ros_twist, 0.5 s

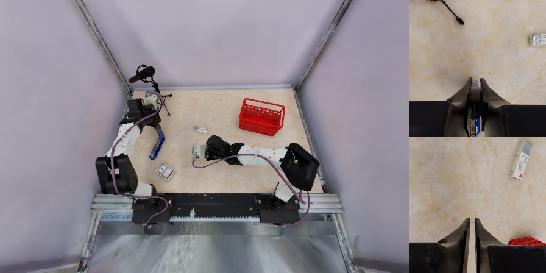R 254 2 84, 46 46 -76, 86 -1 51, 7. L 398 293 167, 71 -28 -65, -33 -94 5, 10. Camera -159 18 973, 49 3 -87, 0 -100 -3

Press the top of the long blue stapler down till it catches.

right_twist: {linear: {x: -0.025, y: -0.145, z: 0.017}, angular: {x: 0.09, y: 0.24, z: -0.42}}
right_gripper: {position: 0.008}
left_twist: {linear: {x: -0.054, y: 0.015, z: -0.026}, angular: {x: 0.00, y: 0.00, z: 0.00}}
left_gripper: {position: 0.009}
